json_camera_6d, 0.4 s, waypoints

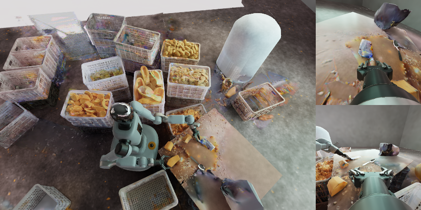R 133 581 1611, 96 9 27, 6 87 -50, 102. L 472 411 1844, 40 86 31, -65 51 -56, 37. Camera 1829, 0 -49 -87
{"right": {"position": [0.133, 0.581, 1.611], "rotation": [0.282, -0.492, -0.824, 0.063, 0.866, -0.496], "gripper": 0.102}, "left": {"position": [0.472, 0.411, 1.844], "rotation": [0.645, -0.021, -0.764, -0.652, 0.507, -0.564], "gripper": 0.037}}

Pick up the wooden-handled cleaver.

{"right": {"position": [0.133, 0.581, 1.611], "rotation": [0.282, -0.492, -0.824, 0.063, 0.866, -0.496], "gripper": 0.102}, "left": {"position": [0.478, 0.404, 1.849], "rotation": [0.656, -0.033, -0.754, -0.635, 0.515, -0.576], "gripper": 0.000}}
